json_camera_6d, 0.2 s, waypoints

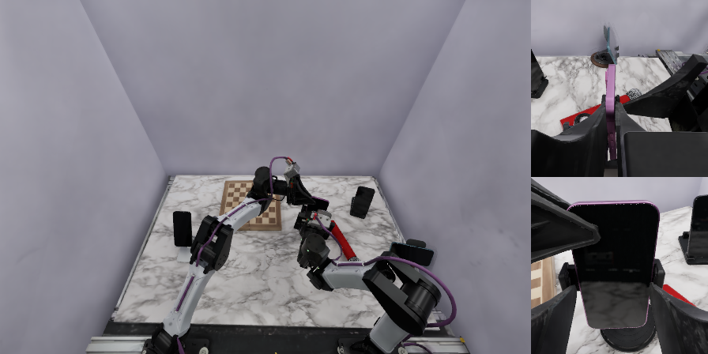R 180 146 825, 30 -72 62, 95 27 -15, 71. L 173 83 811, 96 12 -25, -27 53 -80, 8. Camera 884, -1 -70 -71
{"right": {"position": [0.180, 0.146, 0.825], "rotation": [0.059, -0.639, -0.767, 0.952, 0.267, -0.149], "gripper": 0.071}, "left": {"position": [0.173, 0.083, 0.811], "rotation": [-0.035, -0.840, -0.542, -0.272, 0.530, -0.803], "gripper": 0.008}}

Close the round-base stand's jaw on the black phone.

{"right": {"position": [0.179, 0.146, 0.825], "rotation": [0.059, -0.639, -0.767, 0.954, 0.261, -0.144], "gripper": 0.048}, "left": {"position": [0.171, 0.083, 0.814], "rotation": [-0.045, -0.830, -0.556, -0.263, 0.547, -0.795], "gripper": 0.000}}
